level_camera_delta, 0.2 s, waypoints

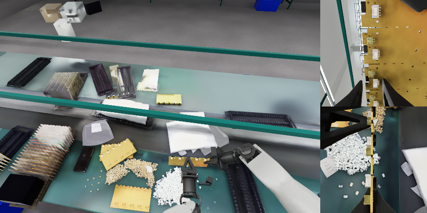R 228 791 311, -76 65 6, 6 -1 100, 2. L 132 753 303, 7 1 100, 0 100 -1, 26. Base. Camera 965, 0 76 66, 100 0 0

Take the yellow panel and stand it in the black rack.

R500500500500500500498 L500500500500500500501 B500500500
